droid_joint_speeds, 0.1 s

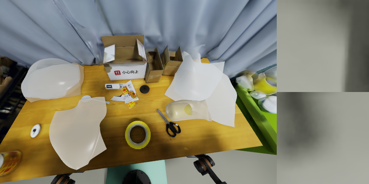R joints 116 -88 74 76 -10 -50 -158, 285 -430 -432, 13 -2 -99, 0 -100 2, 72. L joints -84 -90 106 -102 20 46 -22, 210 415 -422, 11 1 -99, -1 -100 -1, 72. Base. Camera 375 -2 472, 46 -1 -89, 0 -100 1

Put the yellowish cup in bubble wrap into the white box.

[-0.28, -0.11, 0.05, 0.38, -0.52, 0.28, 0.16, 0.00, 0.00, 0.00, 0.00, 0.00, 0.00, 0.00, 0.00, 0.00, 0.000, 0.000, 0.01]
